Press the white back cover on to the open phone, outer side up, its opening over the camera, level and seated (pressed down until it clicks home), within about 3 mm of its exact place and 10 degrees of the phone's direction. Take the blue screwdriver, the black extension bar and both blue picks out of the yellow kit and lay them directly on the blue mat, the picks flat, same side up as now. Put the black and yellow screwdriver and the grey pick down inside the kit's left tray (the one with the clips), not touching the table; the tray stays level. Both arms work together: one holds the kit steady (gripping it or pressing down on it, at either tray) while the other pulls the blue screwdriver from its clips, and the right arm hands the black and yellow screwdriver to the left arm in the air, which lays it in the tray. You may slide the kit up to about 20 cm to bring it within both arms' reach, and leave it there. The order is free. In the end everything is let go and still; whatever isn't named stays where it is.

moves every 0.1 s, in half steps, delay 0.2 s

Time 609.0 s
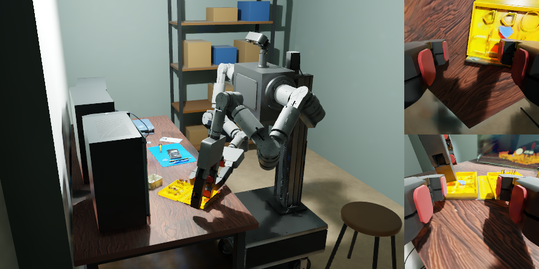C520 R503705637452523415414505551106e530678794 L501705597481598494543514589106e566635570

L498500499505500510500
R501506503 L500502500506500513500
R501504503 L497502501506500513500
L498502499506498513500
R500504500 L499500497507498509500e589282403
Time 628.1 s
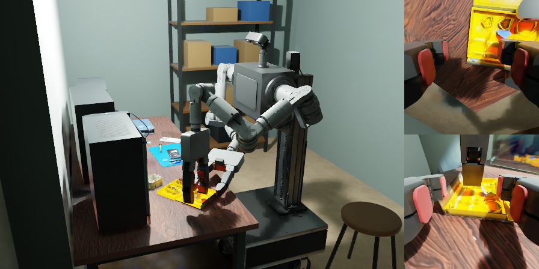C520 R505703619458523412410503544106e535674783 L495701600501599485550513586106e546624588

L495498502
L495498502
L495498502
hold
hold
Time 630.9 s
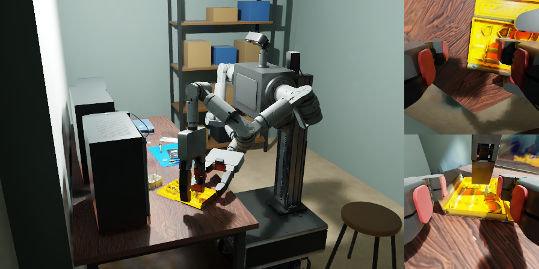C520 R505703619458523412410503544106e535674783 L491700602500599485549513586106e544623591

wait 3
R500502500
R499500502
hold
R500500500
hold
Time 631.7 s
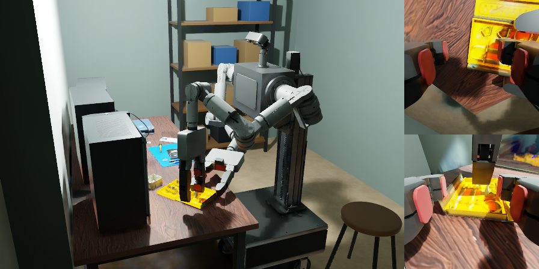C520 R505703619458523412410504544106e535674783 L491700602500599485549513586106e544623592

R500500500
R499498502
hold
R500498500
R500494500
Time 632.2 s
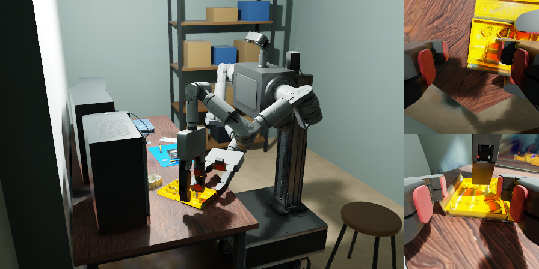C520 R505703619458524412410505544106e535675784 L491700602500599485549513586106e544623592

R500494500e511504504
R500494500e514504503
R502496501
hold
hold
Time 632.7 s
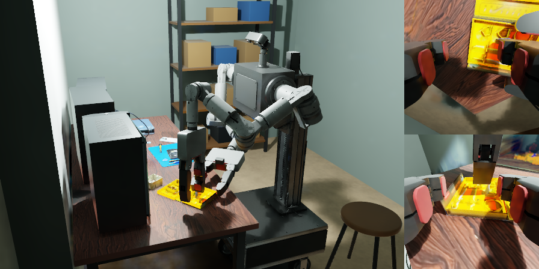C520 R506703620458524412410505544106e536675784 L491700602500599485549513586106e544623592

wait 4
L500498500
hold
hold
L500496500
L500494500
L500490500
L500486500
L500476500
L500468500
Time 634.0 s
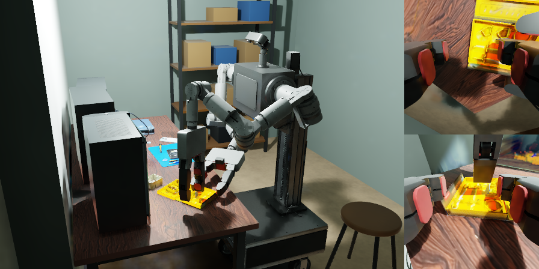C520 R506703620458524412410505544106e537675784 L491698602500599485549513586106e544622592

L500454500
L500444500
L500444500
L500446500
L500460500
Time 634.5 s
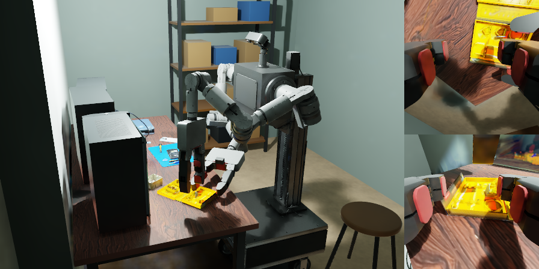C520 R506703620458524412410505544106e537675784 L491688602500599485548513586106e542615593

L499476502
L499488502
hold
hold
hold
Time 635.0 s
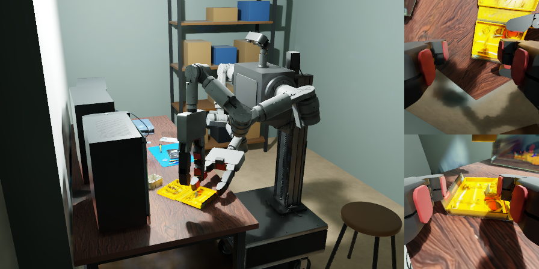C520 R506703620458524412410505544106e536675784 L491680602500599485548513586106e541610594

R493494497499500502500
R484488496497498503500
R481494495494498504500
R481502495494500504500
R488500498
R491500497497498503500
R487502495496498505500
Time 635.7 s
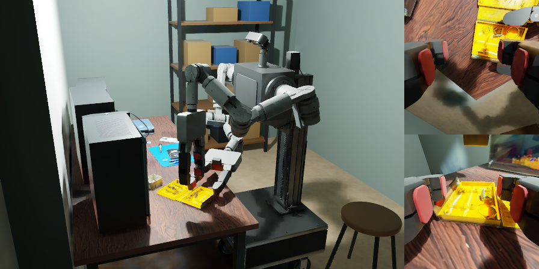C520 R501702619458520412410505544106e533675784 L491680602500599485549513586106e541609594

R486502497
R488500498497500503500
R488502498495500502500
R488502498
R493500497497498503500
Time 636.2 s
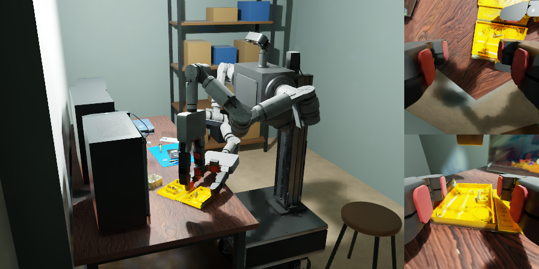C520 R499702618458516411410504543106e529674784 L491680602500599485549513586106e541609594

R494500498
R493500497e500500500
R491500497497500501500e502500501
R493500497
R494500500497500501500
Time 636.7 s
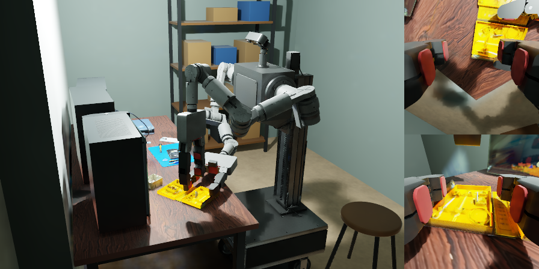C520 R497702617459513410409503541106e526673783 L491680602500599485549513586106e541609594

R496500500
R496500499499500502500
R496502499
R494502498497498501500
R494500498
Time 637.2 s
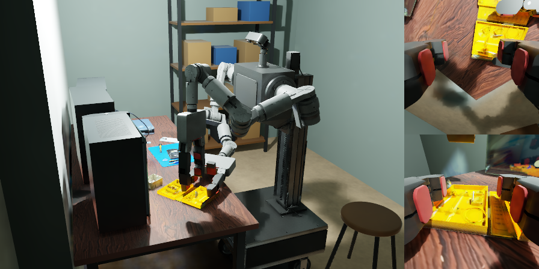C520 R495703617459512410409503542106e526672783 L491680602500599485549513586106e541609594

R494498498e504502500
R496500499499500502500e506502500
R496502500
R496500499497500501500
R496500499
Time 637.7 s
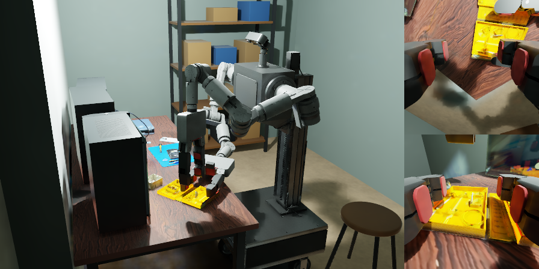C520 R494703617460510409409502541106e525672782 L491680602500599485549513586106e541609594

R496502500
R498504499
hold
hold
hold
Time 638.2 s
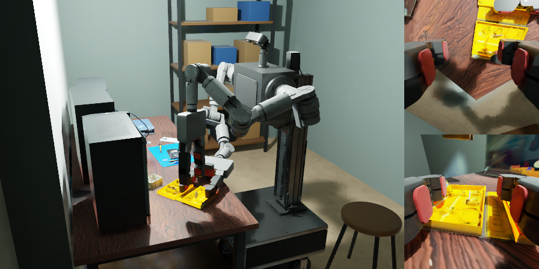C520 R493704617459509409409502541106e524671781 L491680602500599485549513586106e541609594

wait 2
R503500499
R503500497
R503500497
R501500496
R501500496
R503500497
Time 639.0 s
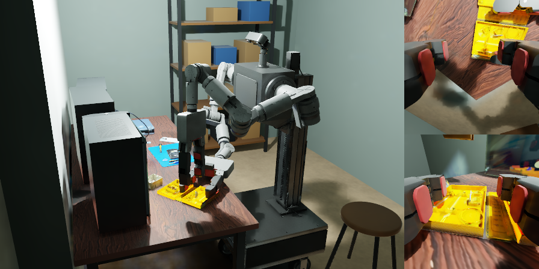C520 R493704616459509409409502541106e524671781 L491680602500599485549513586106e541609594

hold
hold
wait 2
R501502498
hold
R500502500
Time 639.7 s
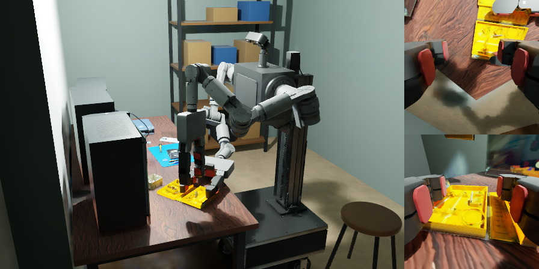C520 R493704616459509409409502541106e525671780 L491680602500599485549513586106e541609594

hold
R500502500500500500460
R500502500500500500460
R500502500500500500460
R500500500500500500460
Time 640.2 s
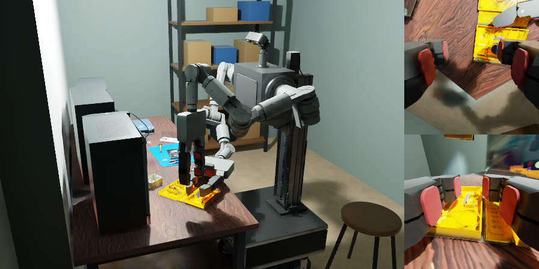C520 R493704616459509409409502541060e525671780 L491680602500599485549513586106e541609594

R500500500500500500481
R500502500500500500481
hold
hold
hold
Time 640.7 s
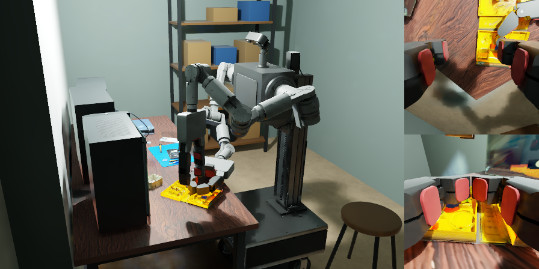C520 R493705616459509409409502541002e525671780 L491680602500599485549513586106e541609594

R500496500
R500494500
R500488500
R500482500
R500478500e514512514
R500476500e516512514
R497478501
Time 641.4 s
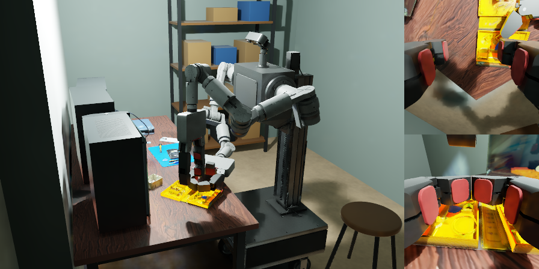C520 R494702615460509409409501541001e525671781 L491680602500599485549513586106e541609594

R500480500
R500492500
hold
hold
hold
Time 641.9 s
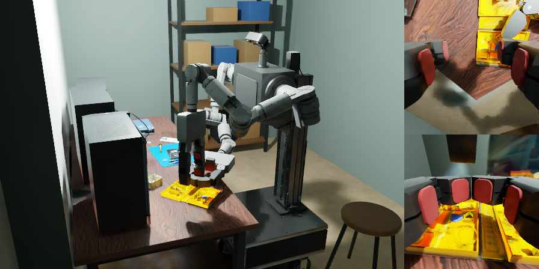C520 R494696615460509409409502541001e527673783 L491680602500599485549513586106e541610594

R511502506500498500540 L504502500500506500500
R522502510500494500540 L509506499500512500500
R515504506500496500540 L506504500500510500500
R515504506500496500540 L507504498500508500500
R522504510500494500540 L507506498500512500500
R514506507502496501530 L504504500500508500500
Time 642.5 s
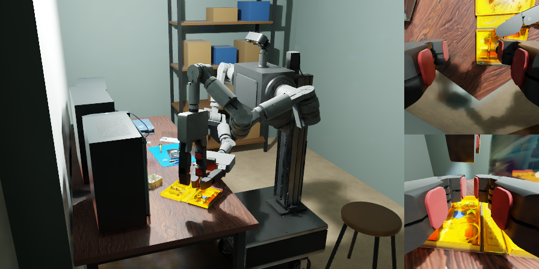C520 R496697617462509408408502539059e527674786 L492680603498599485554513583106e542611593

R514504507500496500536 L506504500500508500500
R522504510500496500507 L509504499500512500500
R515502506 L507504498500508500500
R515502506500496500500 L507504498500508500500
R522504510500494500500 L509506499500512500500
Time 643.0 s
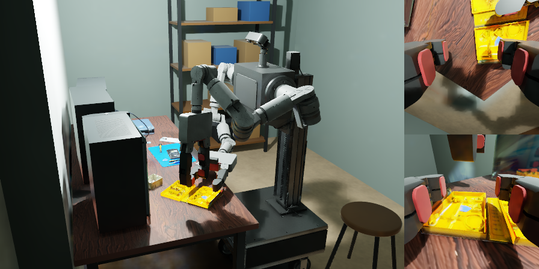C520 R501698619465509407406502535106e526675789 L493681602497599486562513578106e543613590

R514504507 L506504500500508500500
R511510506 L506504500501510498500
R515514506 L509504499500514500500e509498482
R513514505 L504516500500508500500e511504483
R509510503 L502526501
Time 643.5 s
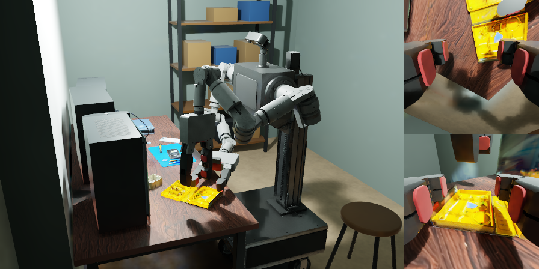C520 R505698621468509406405502532106e525676791 L495682602496599486569513571106e544615588

R509508503 L500528500
R507506503 L500520500
R506506502 L500520500
R507508503 L500524500
R509508503 L500526500
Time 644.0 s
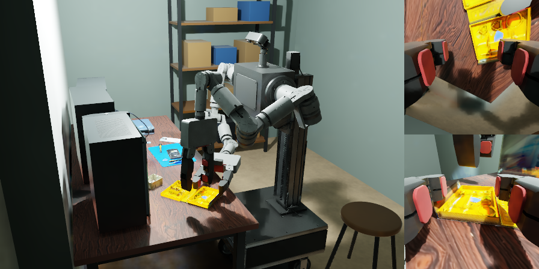C520 R508701622468509406405502532106e526676792 L496688602496599486571513569106e546618586

R507506503 L500522500
R504504501 L500520500
L500518500
Re511504506 L500516500
Re511504506 L500514500
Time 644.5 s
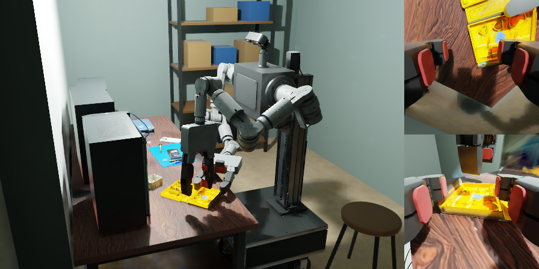C520 R510703622468509406405502532106e527677792 L496694602496599486571513569106e547622585

L501514498
L501512498
L500510500
L500510500
L500508500
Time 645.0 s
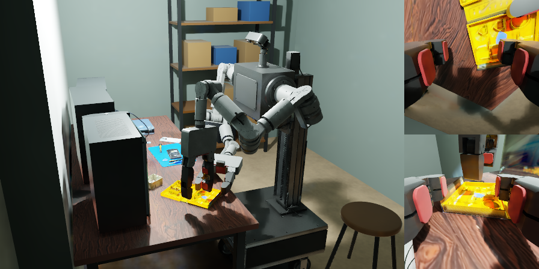C520 R510703622468509406405501532106e528677792 L496697602496599486571513570106e548624585

L500508500
L499508502
L500508500
L500506500
L500504500
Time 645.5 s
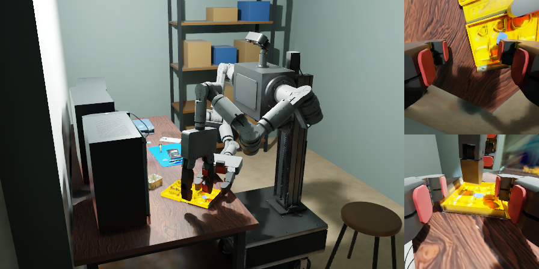C520 R510703622468509406405501532106e528677792 L496700602496599486571513570106e549625585

L500504500
L500506500
L498506499
L498504499
Re509504505 L500504500
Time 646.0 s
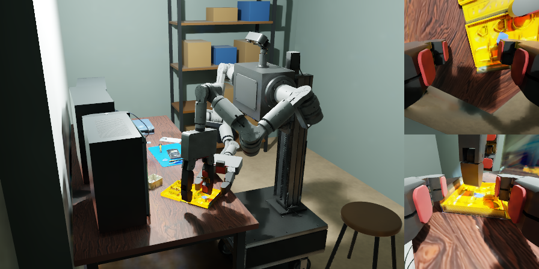C520 R510703622468509406405501532106e528677792 L496701602496599486571513570106e549626585

Re511504506 L500506500
L500506500
L500504500
L500504500
L500504500
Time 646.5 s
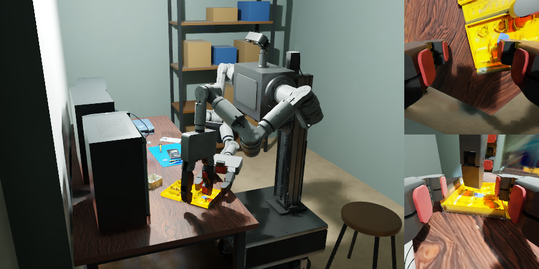C520 R510703622468509406405501532106e530677792 L496702602496599486571513570106e549627585

hold
hold
hold
hold
hold
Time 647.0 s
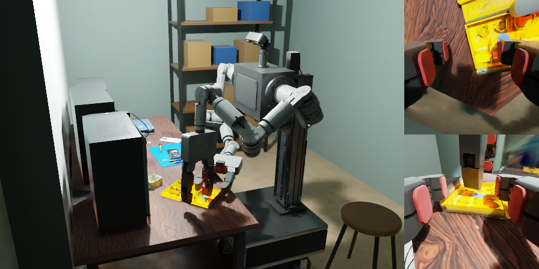C520 R510703622468509406405501532106e530677792 L496703602496599486571513570106e549627585

R500502500
R500504500
hold
R500502500
R500504500
hold
R500502500
